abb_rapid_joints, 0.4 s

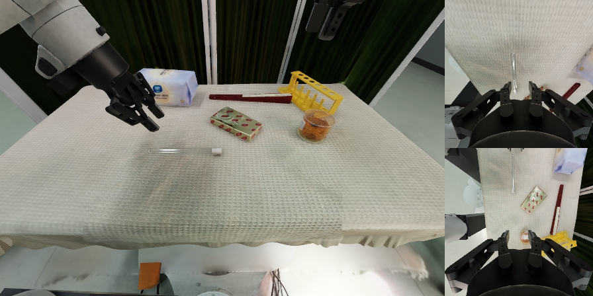R joints 15 -23 -5 -144 2 122 -129, 407 -170 288, 0 6 -100, 100 6 0, 45. L joints -3 -4 -5 -158 -55 149 -97, 380 152 107, 5 -43 -90, 100 5 3, 42. Camera 76 -23 337, 68 3 -73, 5 -100 0
T_ROB_R: MoveAbsJ [14.7,-23.3,-5.0,-144.1,1.6,121.6,-128.9], vmax, fine, tool0;
T_ROB_R: g_MoveTo 44.9;
T_ROB_L: MoveAbsJ [-2.8,-4.2,-5.0,-157.9,-54.8,148.7,-96.5], vmax, fine, tool0;
T_ROB_L: g_MoveTo 41.8;

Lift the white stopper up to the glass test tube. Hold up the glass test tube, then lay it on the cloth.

T_ROB_R: g_MoveTo 45.1;
T_ROB_L: MoveAbsJ [-1.4,-11.1,-5.1,-161.5,-48.8,145.2,-102.5], vmax, fine, tool0;
T_ROB_L: g_MoveTo 41.7;
